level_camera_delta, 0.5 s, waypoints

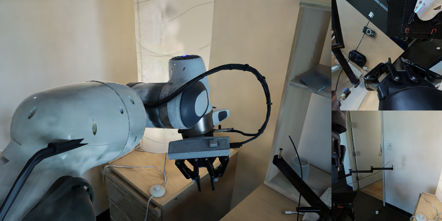R 107 576 623, 19 97 -12, -97 21 13, 30. Camera 986, 0 49 87, 100 0 0

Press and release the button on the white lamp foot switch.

R437600677507504511470
